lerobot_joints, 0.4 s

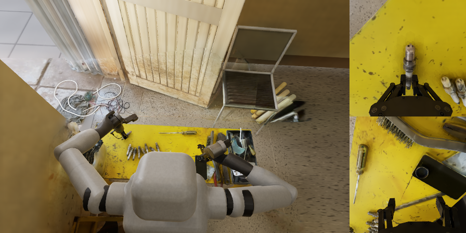R joints 19 60 -54 -126 141 -27 -72, 285 -191 144, 19 11 -98, -85 -47 -22, 71. L joints -58 46 94 -67 -52 53 -21, 417 320 22, 0 1 -100, -67 -74 -1, 11. Camera -38 -11 1284, 44 -1 -90, 3 -100 2
{"right_j1.pos": 19.3, "right_j2.pos": 59.6, "right_j3.pos": -54.3, "right_j4.pos": -126.3, "right_j5.pos": 140.9, "right_j6.pos": -26.9, "right_j7.pos": -71.7, "right_grip.pos": 98, "left_j1.pos": -57.6, "left_j2.pos": 45.7, "left_j3.pos": 94.4, "left_j4.pos": -67.5, "left_j5.pos": -52.2, "left_j6.pos": 53.2, "left_j7.pos": -21.5, "left_grip.pos": 16}

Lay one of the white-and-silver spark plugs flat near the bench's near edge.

{"right_j1.pos": 19.3, "right_j2.pos": 59.6, "right_j3.pos": -54.3, "right_j4.pos": -126.3, "right_j5.pos": 140.9, "right_j6.pos": -26.9, "right_j7.pos": -71.7, "right_grip.pos": 99, "left_j1.pos": -63.7, "left_j2.pos": 52.5, "left_j3.pos": 92.7, "left_j4.pos": -78.9, "left_j5.pos": -53.1, "left_j6.pos": 60.6, "left_j7.pos": -22.3, "left_grip.pos": 0}
